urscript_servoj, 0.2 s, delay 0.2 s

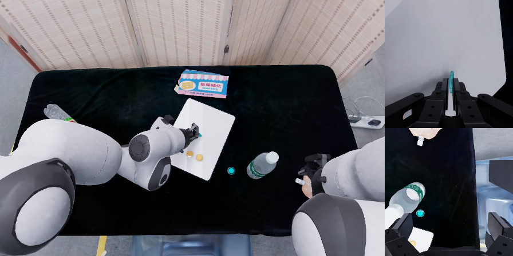R joints 0 -41 -1 -153 0 113 45, 335 -258 323, 2 0 -100, -100 2 -2, 85. L joints 11 40 -27 -135 13 203 -112, 566 15 43, 45 -41 -79, 59 -53 61, 6. Camera 250 -10 863, 39 4 -92, 8 -100 -1
servoj([-0.0077, -0.7093, -0.0180, -2.6677, -0.0078, 1.9728, 0.7827]) # right
rq_move(0) # right
servoj([0.1998, 0.6960, -0.4674, -2.3501, 0.2272, 3.5371, -1.9476]) # left
rq_move(238) # left

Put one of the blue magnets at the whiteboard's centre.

servoj([0.1922, 0.6897, -0.4588, -2.3559, 0.2197, 3.5357, -1.9474]) # left
rq_move(254) # left
